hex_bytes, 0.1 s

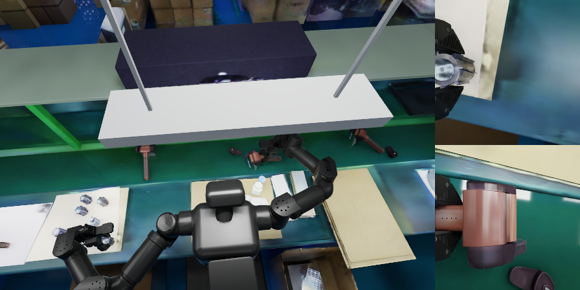R 290 1270 677, -33 94 -8, -19 2 98, 30. L -628 1255 156, 1 100 0, 25 0 -97, 45. Camera 1347, -1 85 53, 100 1 0

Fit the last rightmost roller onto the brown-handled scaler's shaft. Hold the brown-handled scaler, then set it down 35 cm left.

8DA8347A377286584CFFF8467D571982A81F810FFF
